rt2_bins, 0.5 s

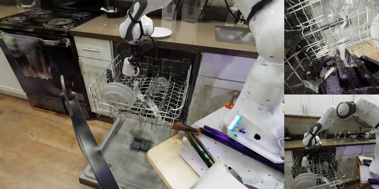R 688 38 -150, -3 -1 -100, -32 95 0, 16. Camera -160 548 387, 67 -43 -61, -54 -84 0

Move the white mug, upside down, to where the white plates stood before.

0 77 146 156 126 137 68 255
